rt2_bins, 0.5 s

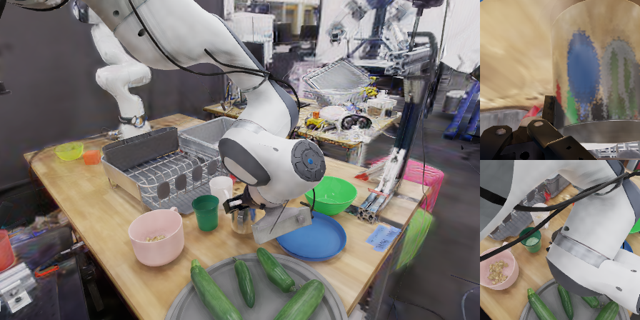R 587 -28 81, 12 71 -70, -98 17 1, 71. Camera 245 -522 506, 51 74 -43, 81 -58 -4

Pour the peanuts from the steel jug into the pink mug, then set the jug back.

0 128 128 125 128 128 128 164
